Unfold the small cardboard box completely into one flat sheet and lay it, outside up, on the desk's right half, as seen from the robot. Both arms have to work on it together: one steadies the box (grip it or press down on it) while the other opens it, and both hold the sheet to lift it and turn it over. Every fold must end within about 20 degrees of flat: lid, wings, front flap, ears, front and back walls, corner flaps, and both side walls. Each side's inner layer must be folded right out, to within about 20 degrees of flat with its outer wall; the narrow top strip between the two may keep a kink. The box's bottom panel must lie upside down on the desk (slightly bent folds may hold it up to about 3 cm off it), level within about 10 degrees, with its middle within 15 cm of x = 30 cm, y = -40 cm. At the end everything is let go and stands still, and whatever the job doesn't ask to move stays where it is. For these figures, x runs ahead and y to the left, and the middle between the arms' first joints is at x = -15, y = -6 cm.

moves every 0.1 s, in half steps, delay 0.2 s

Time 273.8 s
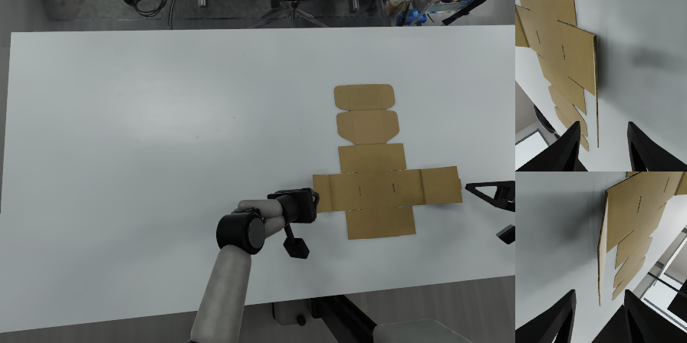C582 R642640261429562534434425497039e701550193 L541640255569568525431572496039e489564177

R488512499e506522498 L510510503e501524492
R494512498 L510508505502500500500e501524492
R502516496 L510508501
R498510504500500500500 L512510499
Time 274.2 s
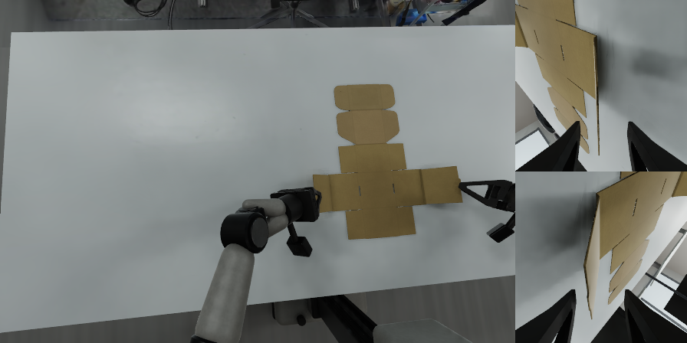C582 R639642261428561533434425496039e701553194 L543641256569568526431572497039e489567177

R496508506 L510508503500500502500
R491508507 L510508503
R493508510 L508506503
R495508510 L510506505
